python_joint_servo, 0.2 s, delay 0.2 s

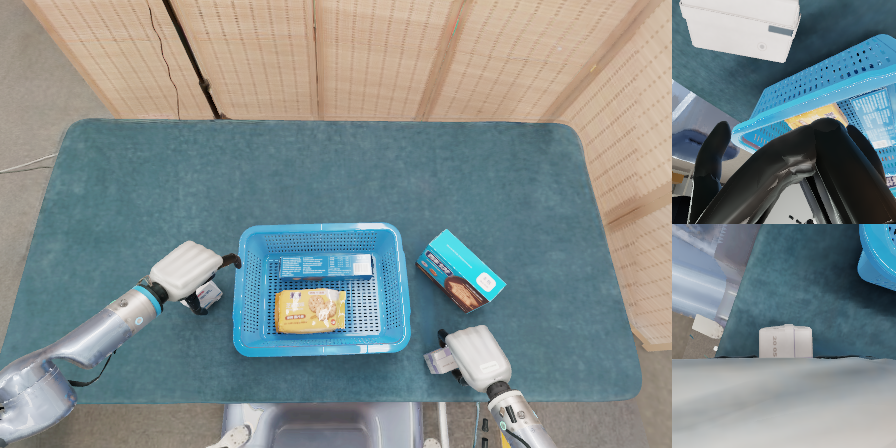R joints -22 -83 46 -121 -42 14 -95, 266 -257 71, -12 32 -94, 93 37 0, 45, tips -20 92 119, -34 130 136, -34 78 85, -46 79 69, -62 78 62. L joints -14 -74 -55 -108 -31 9 136, 377 200 142, -27 -46 -85, 87 -50 -1, 93, tips 27 76 133, 37 155 133, 37 79 83, 48 81 66, 63 82 57. Camera 230 -16 856, 38 -1 -93, 3 -100 2
right.servo_j([-0.382, -1.457, 0.797, -2.108, -0.731, 0.240, -1.666])
right.gripper.move(0.045)
right.move_thumb(-0.020, 0.092, 0.119)
right.move_index(-0.034, 0.130, 0.136)
right.move_middle(-0.034, 0.078, 0.085)
right.move_ring(-0.046, 0.079, 0.069)
right.move_little(-0.062, 0.078, 0.062)
left.servo_j([-0.240, -1.284, -0.966, -1.884, -0.537, 0.165, 2.371])
left.gripper.move(0.093)
left.move_thumb(0.027, 0.076, 0.133)
left.move_index(0.037, 0.155, 0.133)
left.move_middle(0.037, 0.079, 0.083)
left.move_ring(0.048, 0.081, 0.066)
left.move_little(0.063, 0.082, 0.057)

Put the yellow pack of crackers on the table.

right.servo_j([-0.353, -1.376, 0.789, -2.175, -0.677, 0.295, -1.652])
right.gripper.move(0.053)
right.move_index(-0.034, 0.129, 0.136)
left.servo_j([-0.185, -1.670, -1.108, -2.084, -0.278, 0.666, 2.327])
left.gripper.move(0.099)
left.move_thumb(0.027, 0.077, 0.133)
left.move_index(0.037, 0.154, 0.133)
